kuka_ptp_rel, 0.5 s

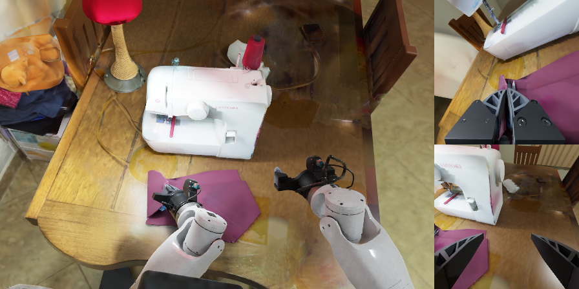R joints 101 27 -110 -120 76 44 -22, 489 -217 195, 74 27 -62, 34 -94 0, 89. L joints 91 -96 -55 -99 -18 58 73, 430 122 60, 65 50 -57, 18 -83 -52, 9. Camera 3 2 1039, 53 0 -85, 15 -98 10

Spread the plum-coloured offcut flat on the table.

R: GRIP(89.7)
L: PTP_REL {A1 0.19, A2 0.30, A3 0.01, A4 -0.52, A5 -0.02, A6 0.23, A7 -0.07}
L: GRIP(0.0)
